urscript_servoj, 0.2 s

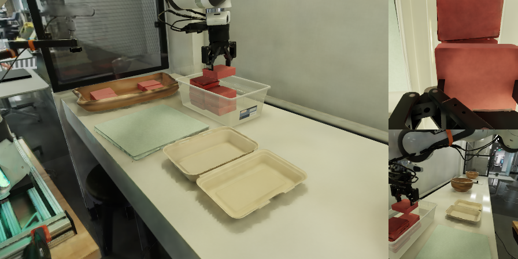R joints -32 52 45 -77 -40 115 114, 735 -15 156, 1 -2 -100, 99 -11 1, 78. Camera 25 -689 409, 58 68 -45, 75 -66 -5
servoj([-0.5601, 0.9158, 0.7931, -1.3473, -0.7004, 2.0010, 1.9946])
rq_move(29)

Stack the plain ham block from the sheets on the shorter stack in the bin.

servoj([-0.5578, 0.9426, 0.7926, -1.3159, -0.6973, 1.9856, 1.9601])
rq_move(144)
